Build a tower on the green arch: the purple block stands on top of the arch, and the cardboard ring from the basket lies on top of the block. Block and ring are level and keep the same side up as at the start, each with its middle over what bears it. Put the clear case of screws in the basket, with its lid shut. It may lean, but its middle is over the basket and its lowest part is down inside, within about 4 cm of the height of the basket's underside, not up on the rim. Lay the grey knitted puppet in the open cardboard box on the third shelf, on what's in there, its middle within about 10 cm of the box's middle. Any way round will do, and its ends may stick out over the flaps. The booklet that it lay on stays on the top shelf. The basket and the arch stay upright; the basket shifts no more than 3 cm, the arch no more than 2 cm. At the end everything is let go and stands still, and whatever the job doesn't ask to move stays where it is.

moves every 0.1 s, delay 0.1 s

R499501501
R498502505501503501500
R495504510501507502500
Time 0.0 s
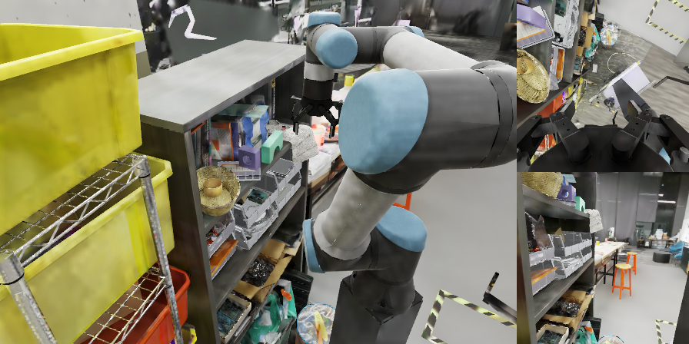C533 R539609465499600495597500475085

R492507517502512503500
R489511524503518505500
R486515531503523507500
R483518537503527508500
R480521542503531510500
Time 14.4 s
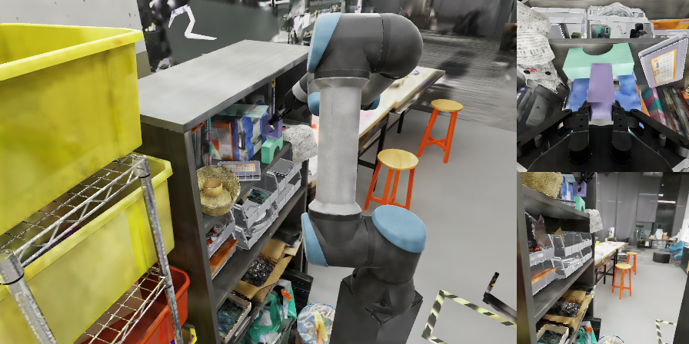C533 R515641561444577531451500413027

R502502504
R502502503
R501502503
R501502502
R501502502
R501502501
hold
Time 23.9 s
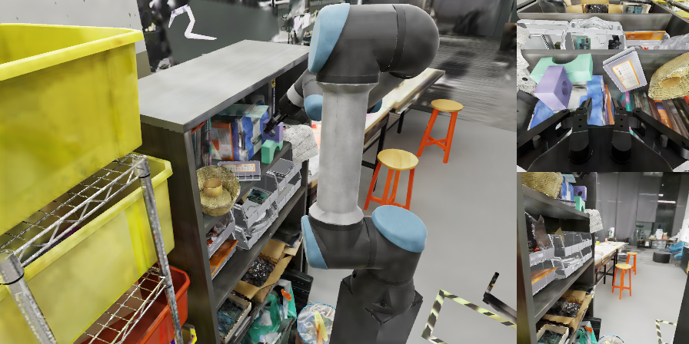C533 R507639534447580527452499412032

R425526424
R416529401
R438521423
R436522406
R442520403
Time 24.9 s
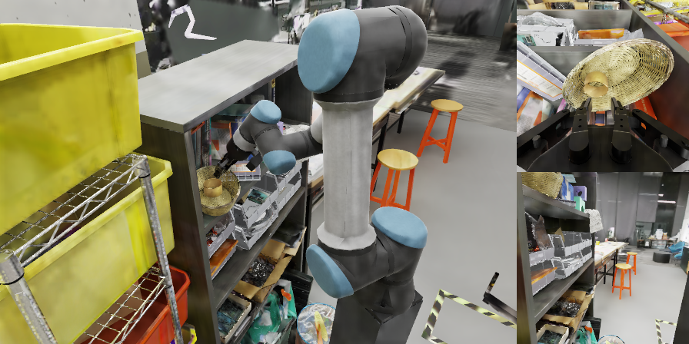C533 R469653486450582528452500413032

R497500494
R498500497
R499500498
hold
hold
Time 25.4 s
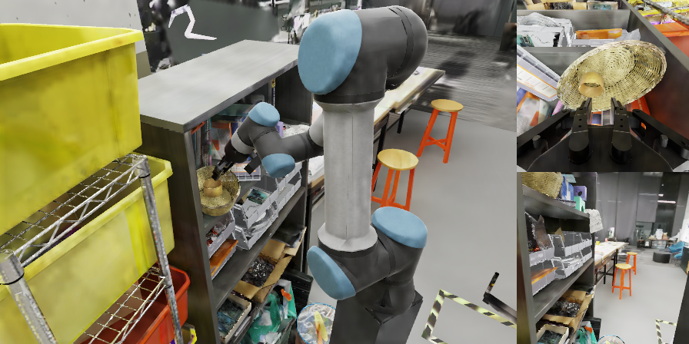C533 R469653484450582528451500413032

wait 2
R496505502
R493509504
R490514505
R487517507
R487517506
R487517507
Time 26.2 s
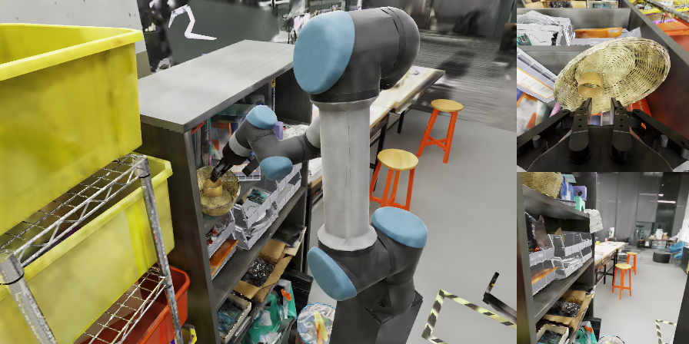C533 R466655485450582528451500413032

R487518507
R487518507
R487518506
R488516506
R490516505
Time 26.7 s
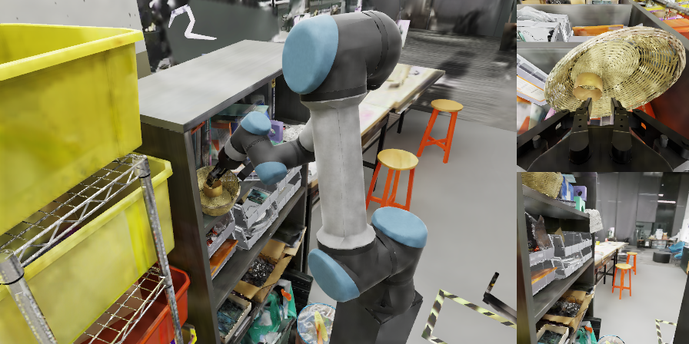C533 R463660487450582528451500413032

R491515505
R492514505
R493513505
R493512504
R494511504
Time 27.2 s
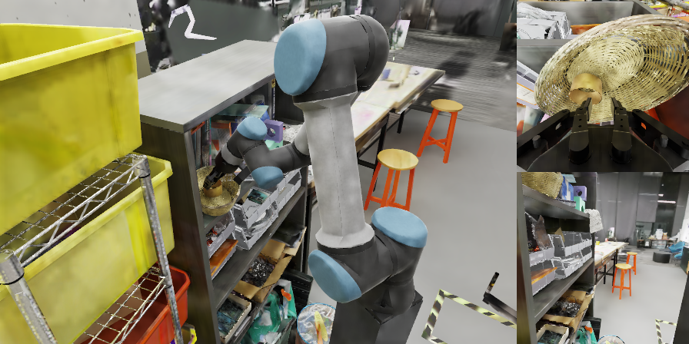C533 R460665488450582528451500413032

R494510504
R495509503
R496508503
R496507503
R496507503
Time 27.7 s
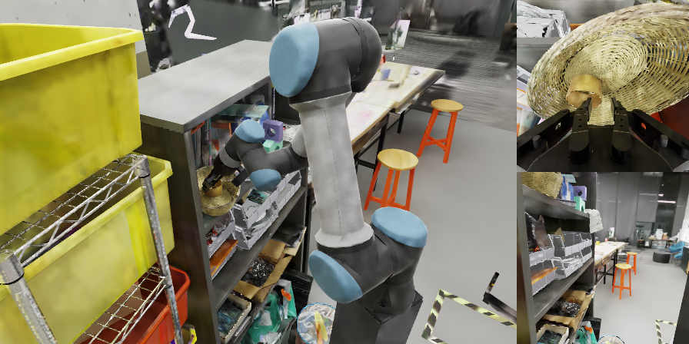C533 R459667488450582528451500413032

R497506503
R497506502
R497506502
R497505502
R497505502
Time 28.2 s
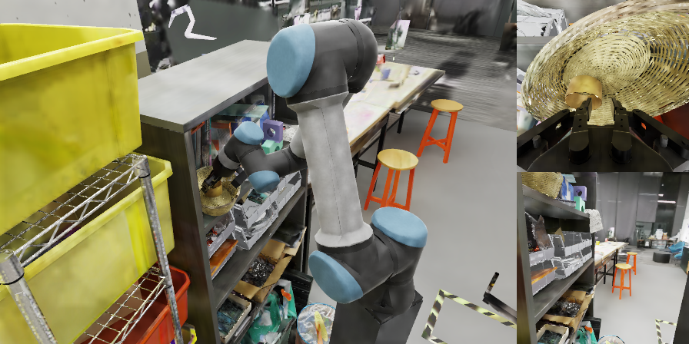C533 R458669489450582528451500413032

R498505502
R498505502
R498505502
R498505502
R497505502
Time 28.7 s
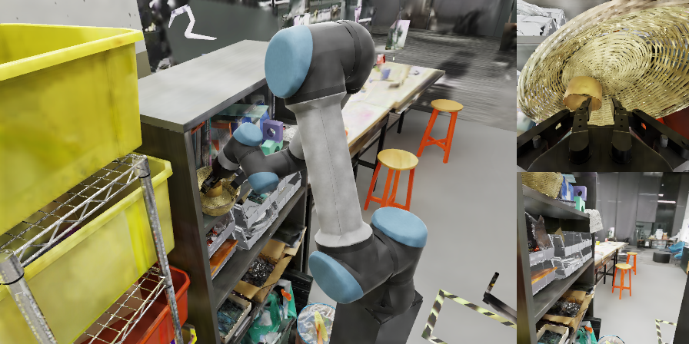C533 R457670489450582528451500413032

R497505502
R497505502
R498504502
R499503502
R499502501
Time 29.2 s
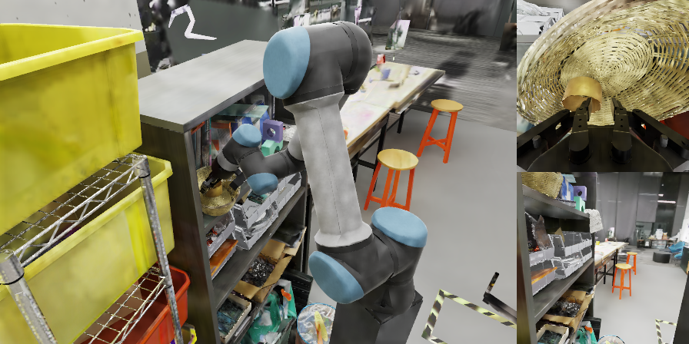C533 R457671490450582528451500413032

R499502501
hold
hold
hold
hold
hold
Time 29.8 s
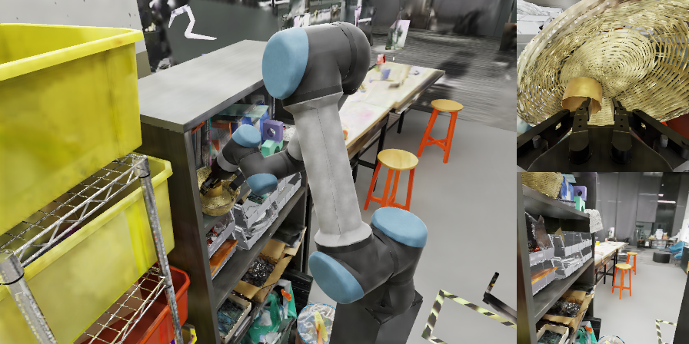C533 R457671490450582528451500413032

R500499500500500500468
R500499500500500500468
R501499500500500500468
hold
R501499500500500500482
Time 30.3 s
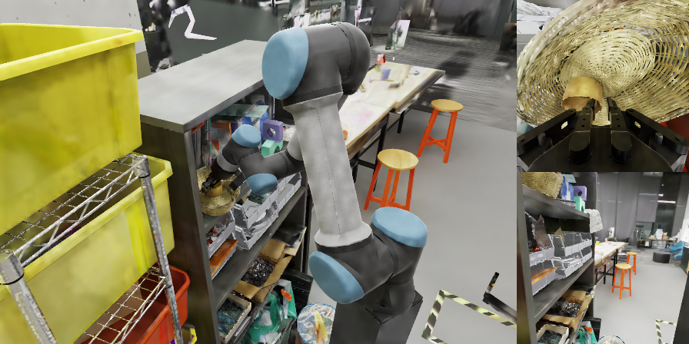C533 R456671490450582528451500413013

R501499500500500500493
R500500500500500500493
R500500500500500500493
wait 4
R504481498
R507461496
R515442492
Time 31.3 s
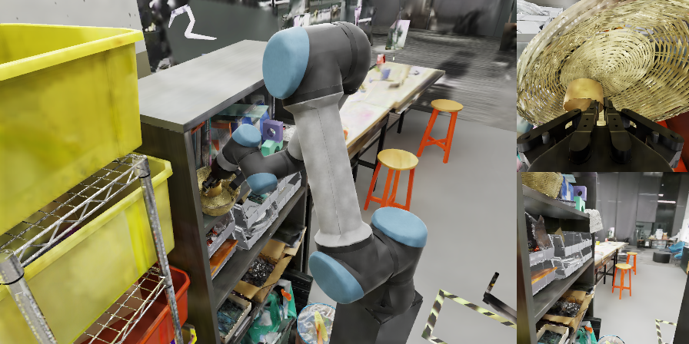C533 R457670490450582528451500413007

R522430488
R533425482
R542424476
R535442480
R526461485
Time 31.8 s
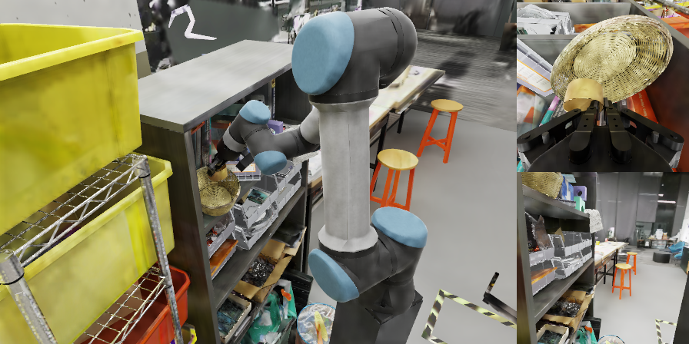C533 R464650486450582528452500413007

R515479491
R508490495
R504496498
R502499499
hold
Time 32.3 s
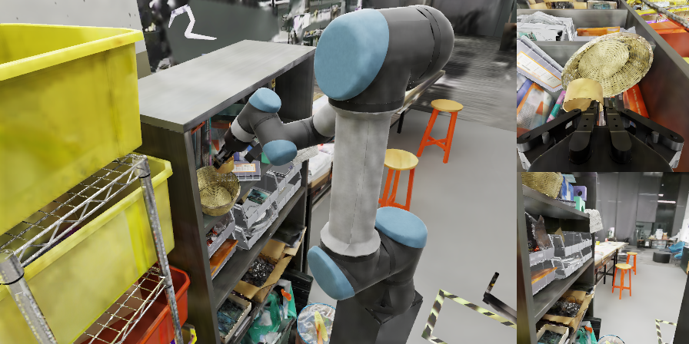C533 R469642483450582528451500413007

hold
R499502501
R499501501
R499501501
hold
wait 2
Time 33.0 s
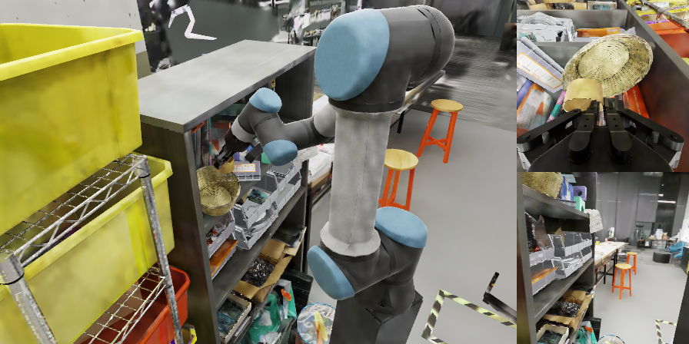C533 R469642483450582528451500413007

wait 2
R503498509
R514495532500500499493
R533490565499499498493
R557484598
R552486586
R573481602
R591477609
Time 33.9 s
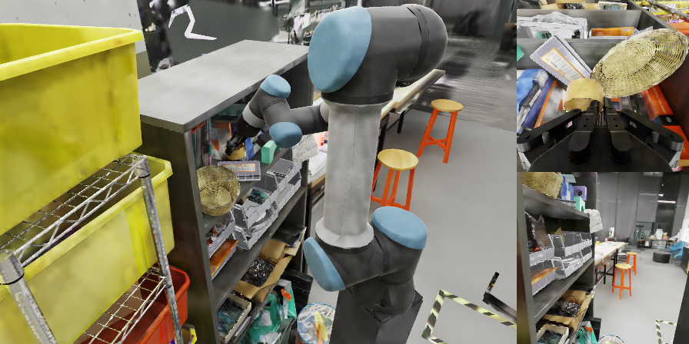C533 R479639502451583527452501412007

R577480587
R590477588500500501493
R590477578500501502493
R579480564
R559486545
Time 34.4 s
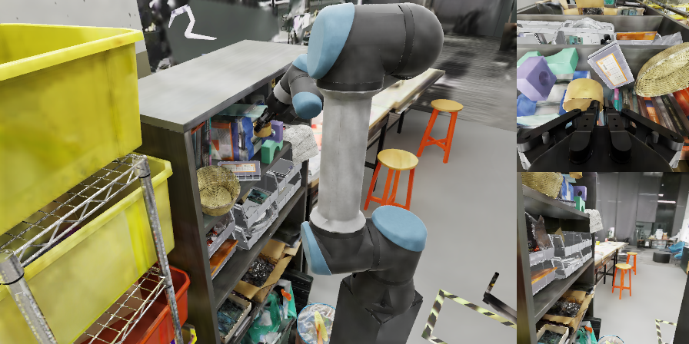C533 R500633528451583527452501412007

R537491527
R521496513
R510498506
R505500502
R503500501
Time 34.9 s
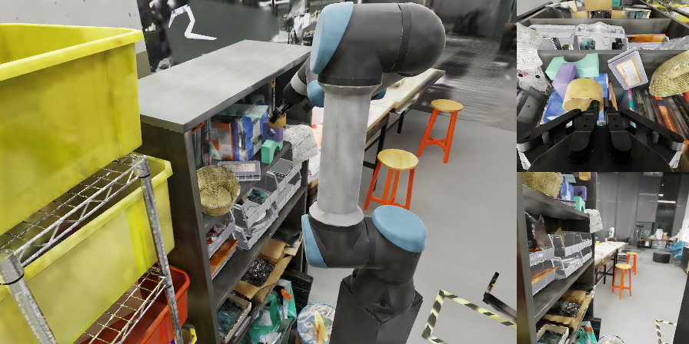C533 R514630539450582528451500413007

hold
hold
hold
hold
hold
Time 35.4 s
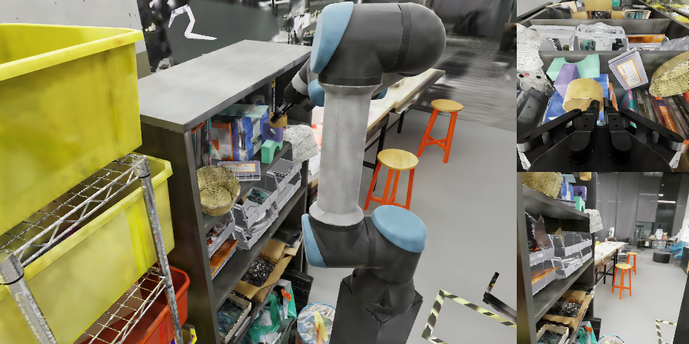C533 R515630539450582527451500413007

hold
R498501505
R497502511
R496502517
R496502518
R495502520
R495502521
R495502521
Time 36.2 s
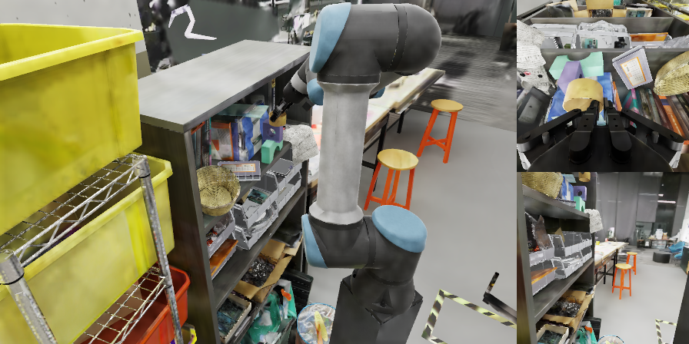C533 R514630544450582527451500413007

R495502520
R495502519
R495502517
R495502516
R496502515
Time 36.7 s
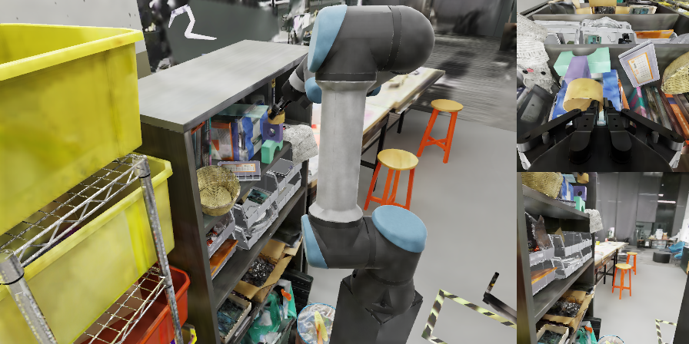C533 R513631550450582528451500413007

R496502513
R496502512
R497501509
R497502507
R497503506
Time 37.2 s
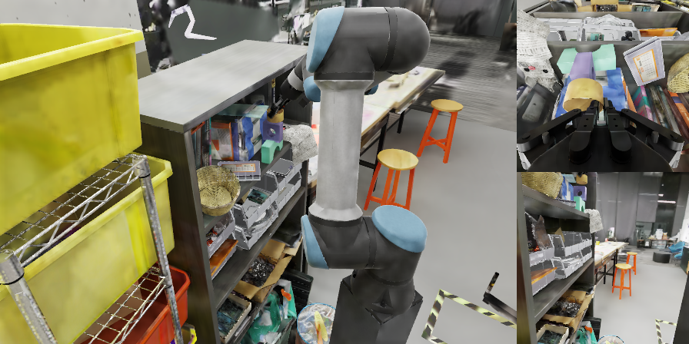C533 R513631554450582528451500413007

R497504506
R497505505
R497505505
R497504505
R497504505
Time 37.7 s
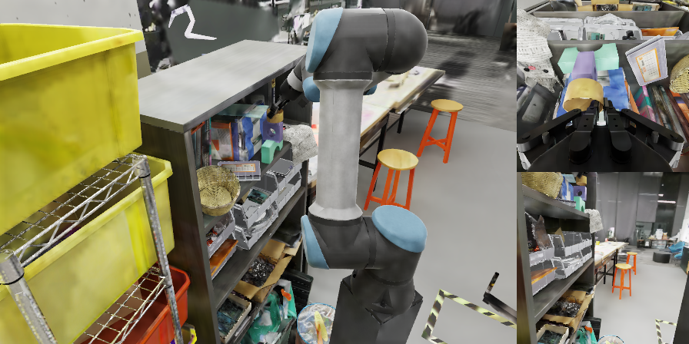C533 R512633555450582527451499413007

R497503504
R497503504
R498503503
R498503502
R498503501
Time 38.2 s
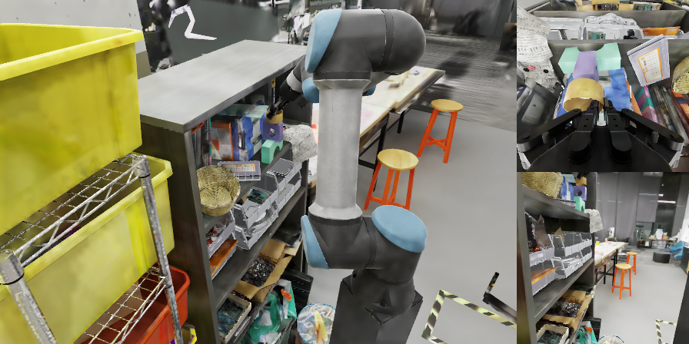C533 R512634557450582527451499413007

R498504501
R498504501
R498504500
R498504500
R498505499
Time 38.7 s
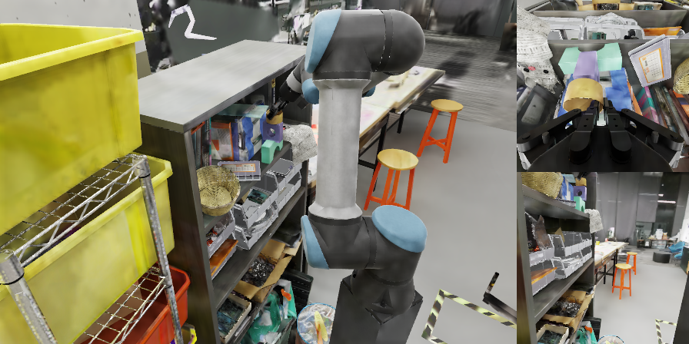C533 R512635557450582528451500413007

R498505499
R498505499
R498504499
R498503499
R498502499
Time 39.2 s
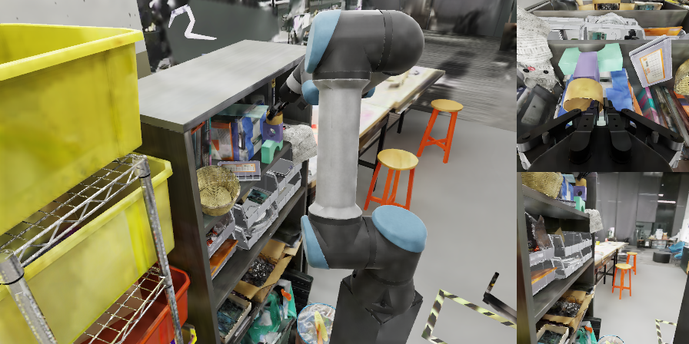C533 R512636557450582528451500413007

R498502499
R498502499
R498501499
hold
hold
hold
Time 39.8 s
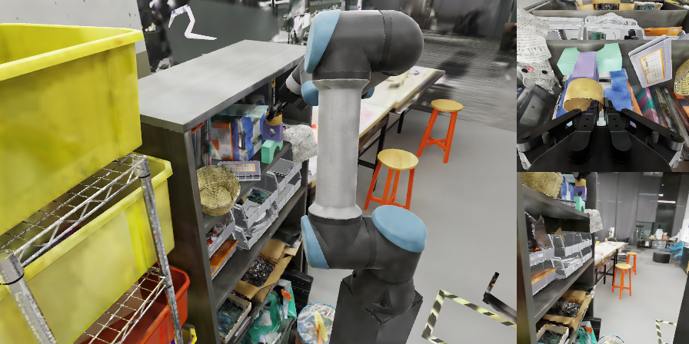C533 R512636557450582528451500413007

hold
hold
R501500500500500500519
R501500500500500500519
R501500500500500500519
R501500500500500500519
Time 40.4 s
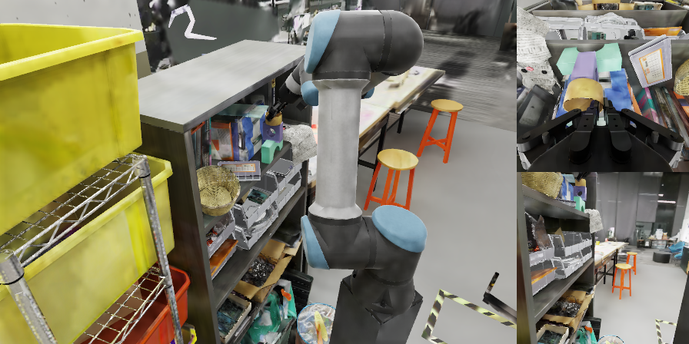C533 R511636557450582527451500413012

R501500500500500500510
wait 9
R507487495
R515476491501499501500
R518475487503498501500
R520479484505497502500
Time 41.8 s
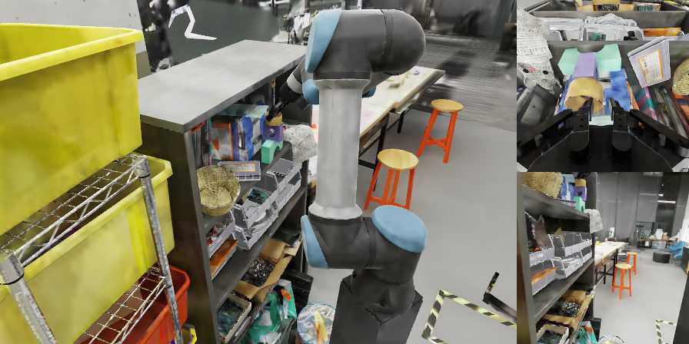C533 R513634556450582527452500412026

R519486483506497502500
R518491482507496502500
R517493482507496502500
R516494482507495502500
R513496486506496502500
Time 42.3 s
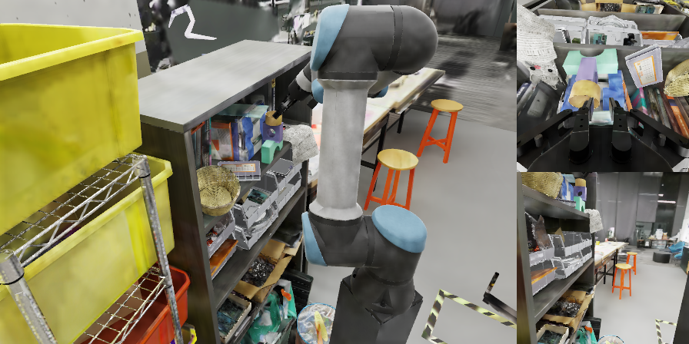C533 R519630551447579530455503411026

R512498486507496502505
R511501485508496502505
R511503484509495502505
R511504482510495502505
R512505481511494502500
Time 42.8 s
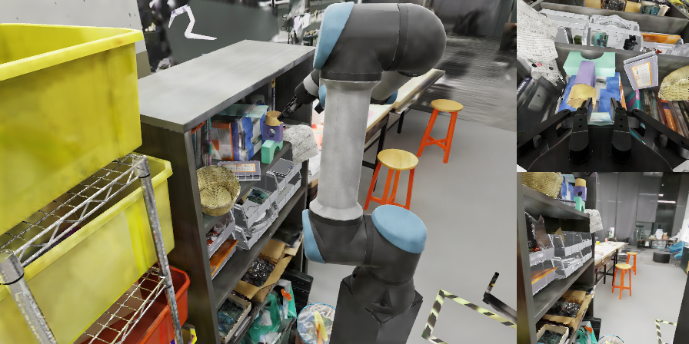C533 R523630546444576533459509409031

R510504485510495501500
R507506485511495500500
R504509485512495500500
R502511484513495499500
R501513483514494499500
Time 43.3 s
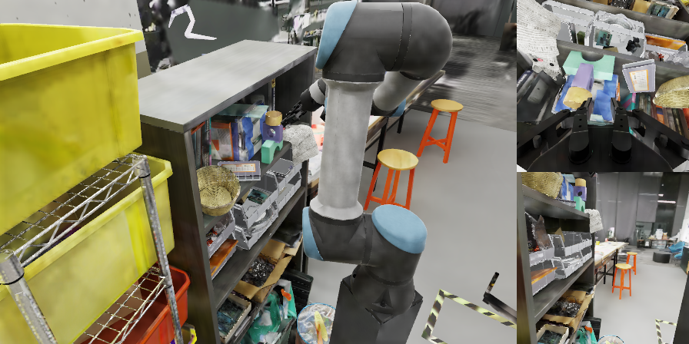C533 R525632541441571538463518409031

R501510487512496499500
R500510487512496499500
R499511488513496499500
R498513487514495498500
R497515486515495498500
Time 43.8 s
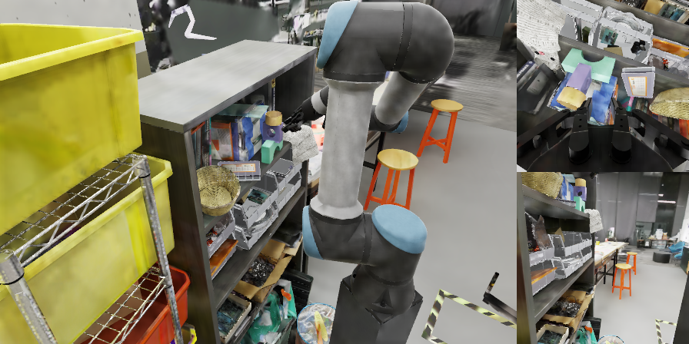C533 R525636537440567544468530410031

R496517485515495498500
R496518485515495498500
R496518484515495498500
R496518484515494498500
R496518484516494498505
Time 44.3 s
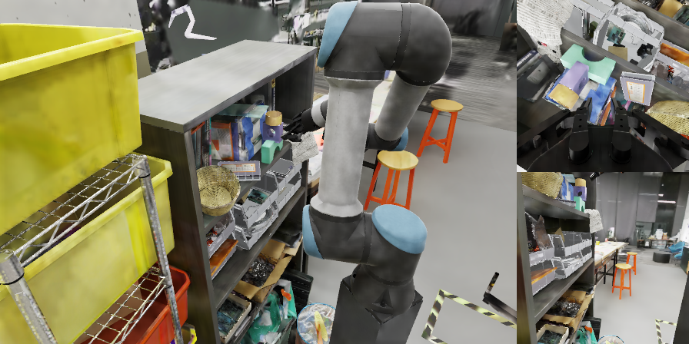C533 R524641533438560551473544414031

R496518484516494498505
R496518484516495498505
R496518484516495498505
R496518484516495498500
R496518484516495498500
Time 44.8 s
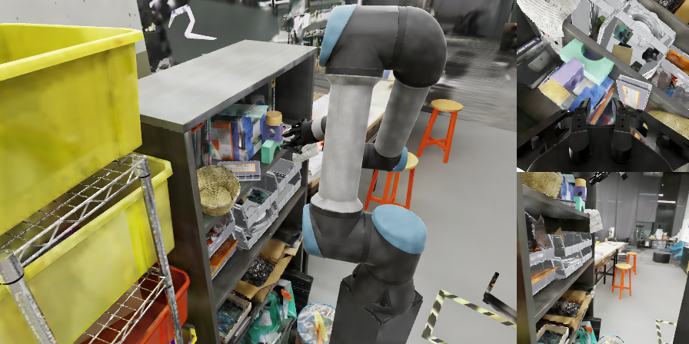C533 R523645528436553556479557421036

R496518484516495498500
R496517484515495498500
R496517484515495498500
R496517484515494498500
R496518484516494498500
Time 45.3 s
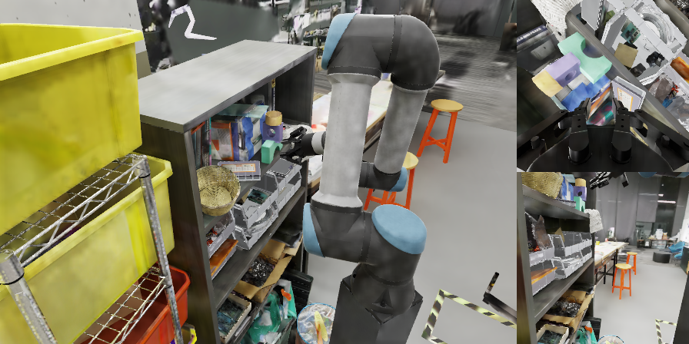C533 R522651523434544561484571431036

R496518484516494498500
R496518484516495498500
R496518483516495498500
R496518483515495498500
R496518483515495498500
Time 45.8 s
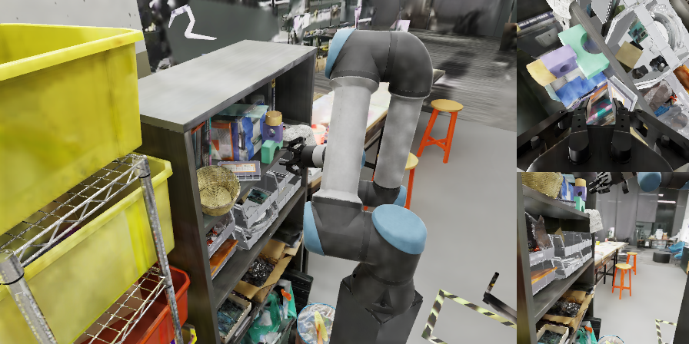C533 R521656518431535563489581443036

R496518483515495497500
R496518483516495497500
R496518483516495497500
R496518484516495498500
R496518484516495498505
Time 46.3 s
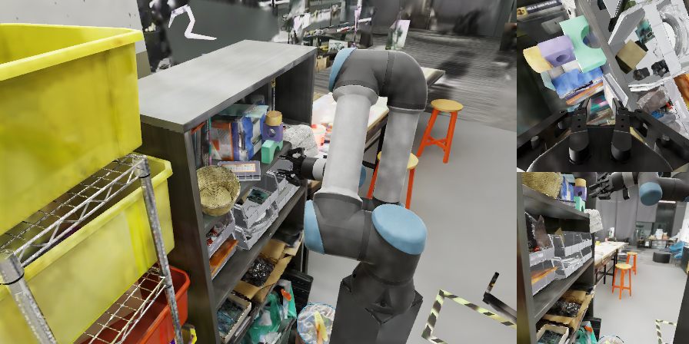C533 R520662513428527565494590456036

R495519485516494498505
R494519485517494498505
R494518486516495498505
R492517490515496498500
R490516494515496498500
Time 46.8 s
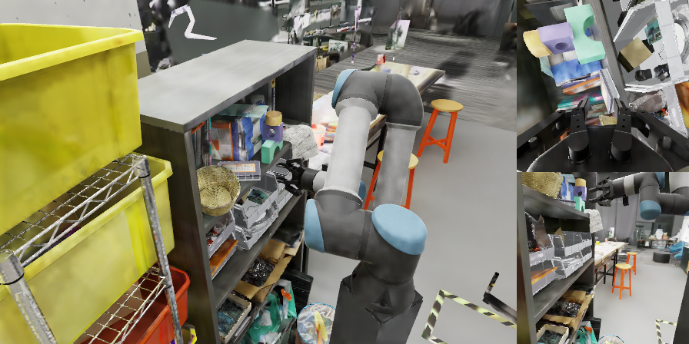C533 R518667509425517564498596472041

R488515498514497499500
R487514500513497499500
R487513501511497499500
R488511501510498499500
R489510502508498500500
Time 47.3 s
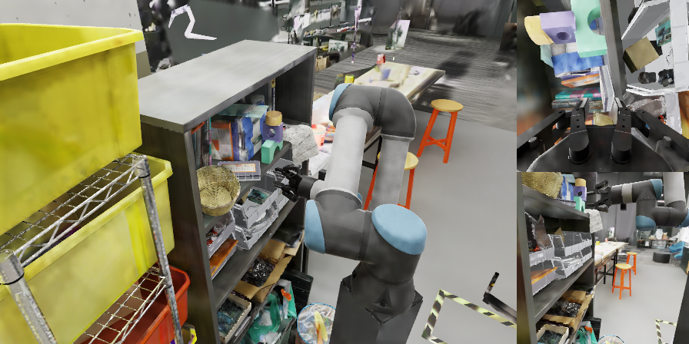C533 R516671508424510564499599484041

R490508503507499500500
R490507504505499500500
R491506504505499500500
R491505504504499500500
R492504504504499500500
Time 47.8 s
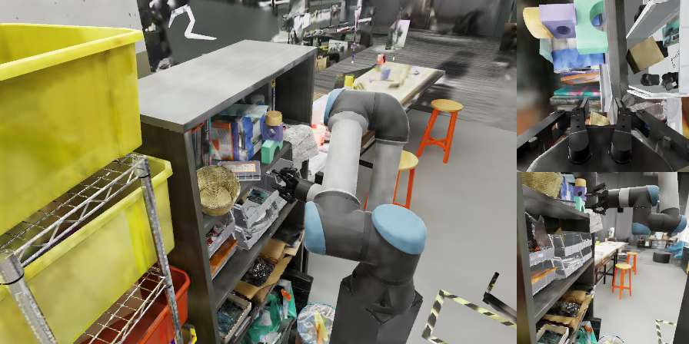C533 R513673509423505563500600492041

R492504504503500500500
R493503503
R494503503502500500500
R494503503
R495503502502499500500
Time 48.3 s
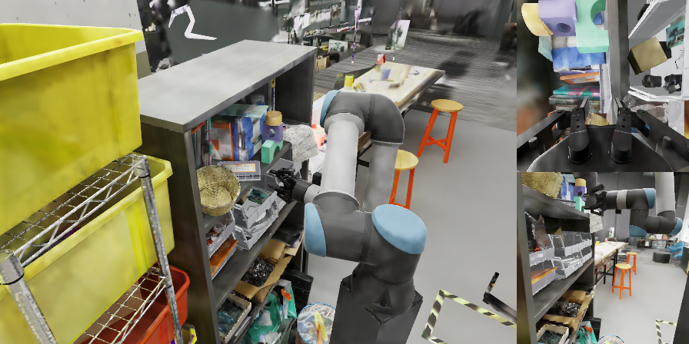C533 R511674511423503563500600495041

R495503502
R495503502502499500500
R495503502
R495503502502500500500
R495503501
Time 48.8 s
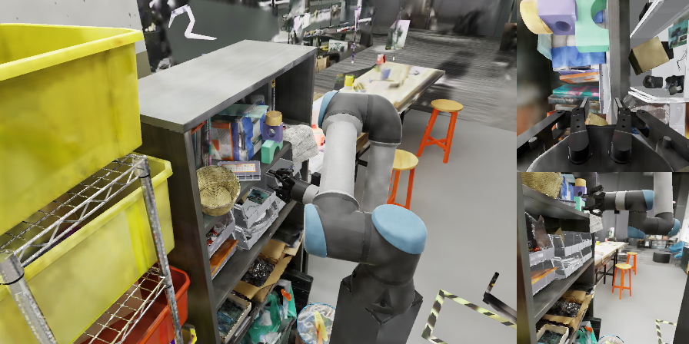C533 R510675511422502563500600497041

R495503501502500500500
R495502501
R495502501502500500500
R495502502
R496502501
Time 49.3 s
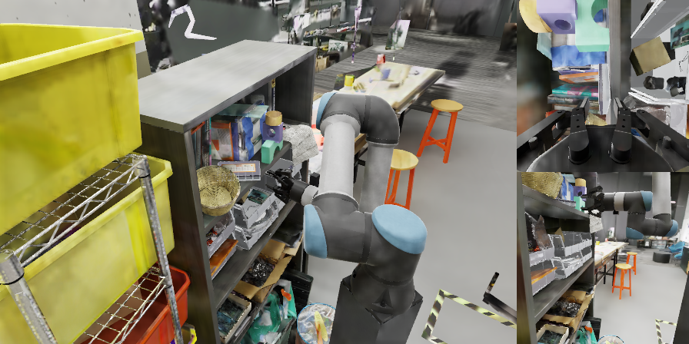C533 R509675512422501563500600498041

R497502501
R497502500
R498502500
R498501499
R498501499
R498501499
hold
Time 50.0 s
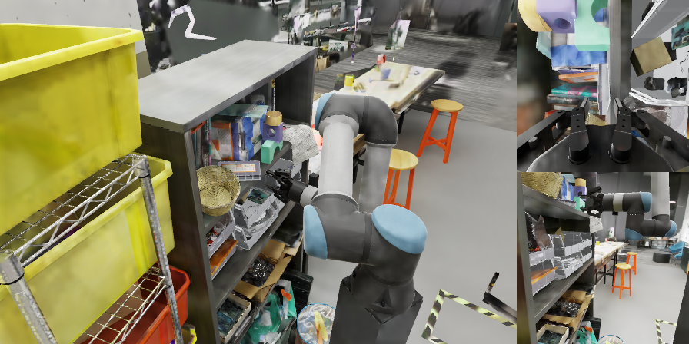C533 R508675512422501563500600499041

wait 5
R500500501
R499500502
R498500502
R498500502
R497500503
R497500503
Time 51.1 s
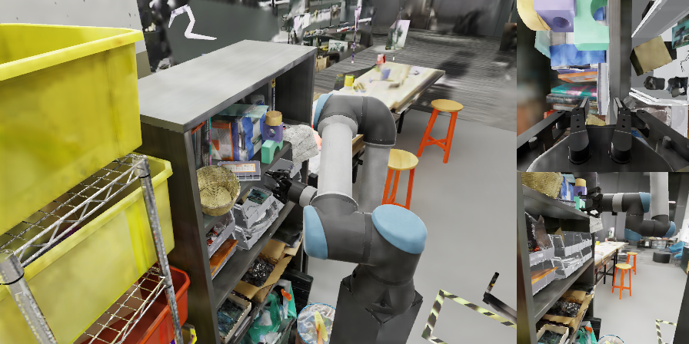C533 R508676512422501563500600499041

R497500503
R497500503
R497500503
R497499503
R497499503
